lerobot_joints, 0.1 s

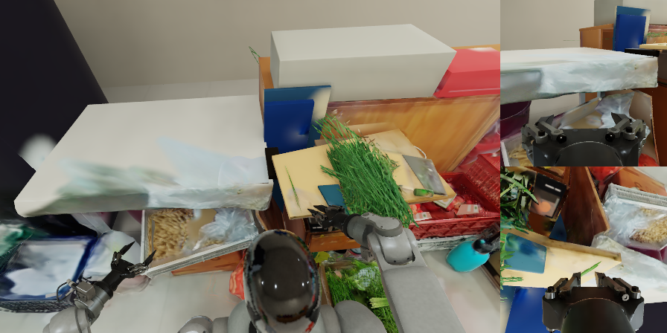R joints -16 -84 18 133 -32 25 35, 343 -172 818, 74 37 -56, -45 89 -2, 24. L joints 125 -54 -122 -120 -67 33 56, 307 446 695, 88 -40 -25, -41 -91 1, 97. Camera -117 50 1527, 69 -2 -72, -6 -100 -3
{"right_j1.pos": -15.9, "right_j2.pos": -84.0, "right_j3.pos": 17.6, "right_j4.pos": 133.3, "right_j5.pos": -32.0, "right_j6.pos": 24.7, "right_j7.pos": 35.0, "right_grip.pos": 25, "left_j1.pos": 124.6, "left_j2.pos": -53.8, "left_j3.pos": -122.2, "left_j4.pos": -120.3, "left_j5.pos": -66.5, "left_j6.pos": 33.3, "left_j7.pos": 56.2, "left_grip.pos": 100}

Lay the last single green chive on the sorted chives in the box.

{"right_j1.pos": -24.1, "right_j2.pos": -84.1, "right_j3.pos": 28.4, "right_j4.pos": 129.8, "right_j5.pos": -19.8, "right_j6.pos": 24.2, "right_j7.pos": 18.7, "right_grip.pos": 25, "left_j1.pos": 124.6, "left_j2.pos": -53.8, "left_j3.pos": -122.2, "left_j4.pos": -120.3, "left_j5.pos": -66.5, "left_j6.pos": 33.3, "left_j7.pos": 56.2, "left_grip.pos": 100}
